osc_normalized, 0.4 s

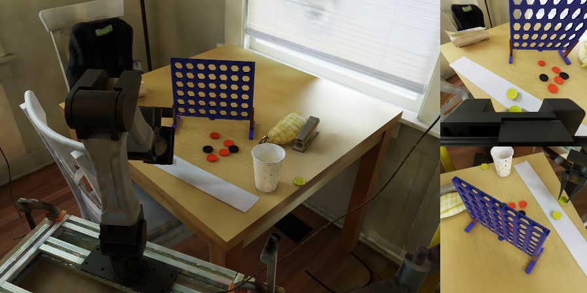R 351 108 47, 80 24 -55, 28 -96 -1, 27. Camera -405 -364 726, 75 30 -59, 37 -93 0

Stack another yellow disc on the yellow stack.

[0.000, 0.000, 0.000, 0.000, 0.001, 0.006, 0.66]
